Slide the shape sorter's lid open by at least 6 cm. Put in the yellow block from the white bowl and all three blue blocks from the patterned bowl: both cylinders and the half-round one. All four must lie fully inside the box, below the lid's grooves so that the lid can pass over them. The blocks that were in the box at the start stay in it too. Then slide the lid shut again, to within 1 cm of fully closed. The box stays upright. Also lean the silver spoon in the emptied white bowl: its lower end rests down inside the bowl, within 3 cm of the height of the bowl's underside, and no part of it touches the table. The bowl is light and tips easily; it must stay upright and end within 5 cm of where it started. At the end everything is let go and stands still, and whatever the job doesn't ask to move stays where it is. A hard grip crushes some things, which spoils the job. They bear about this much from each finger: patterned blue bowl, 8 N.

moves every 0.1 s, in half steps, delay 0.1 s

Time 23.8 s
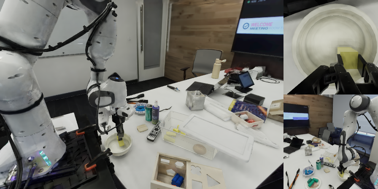C526 R467639400496600498468501595029e450469385

R510418486502514502490
R524404474504518501490
R534396462506520501490
R541404451507520503490
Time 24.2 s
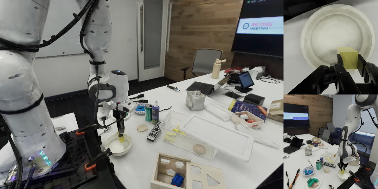C526 R469629398494600499474500597029e444461378

R545414442507520503490
R548430435506518501490
R552442433506514501490
R556456430504512501490
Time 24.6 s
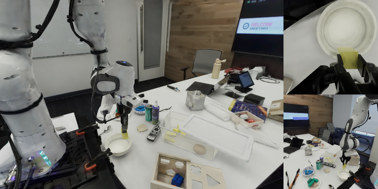C526 R476617391493600502486497599029e437452367

R559462428504512501490
R561470427504512501490
R565472429504512501490
R572476430506510501490
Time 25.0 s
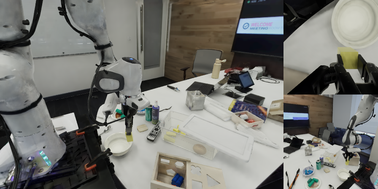C526 R483612380492600505495495600029e434449359

R576476431506510501490
R578478431504510501490
R578480429504512501490
R578480429504512499490
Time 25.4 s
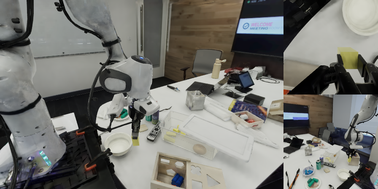C526 R492608370490599508504492600029e434448354

R577480427504512499490
R579482426504510501490
R579482424504510501490
R581484422502510502490
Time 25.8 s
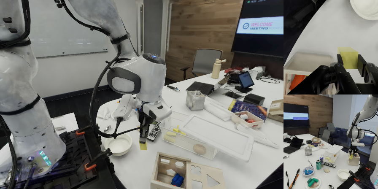C526 R501604360490599512513490599029e435448351

R580488420502512502490
R578494420502512502490
R575498425500510502490
R563504439500506502490
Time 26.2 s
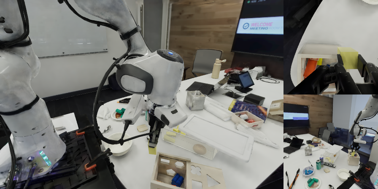C526 R510599350491598515522487597029e436449348

R556512448500504502490
R552516455500504502490
R548518458
R545518462500502500490
